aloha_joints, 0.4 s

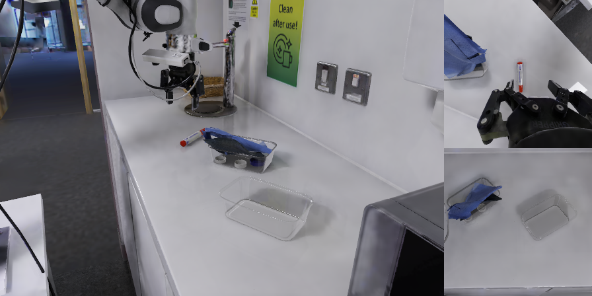R joints 11 13 2 -107 2 119 -20, 591 148 115, -3 2 -100, -54 84 3, 88. Camera 240 -804 417, 42 82 -40, 89 -45 0
[0.198, 0.226, 0.039, -1.865, 0.035, 2.081, -0.352, 1.00]

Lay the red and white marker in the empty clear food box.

[0.204, 0.291, 0.039, -1.785, 0.001, 2.084, -0.371, 1.00]
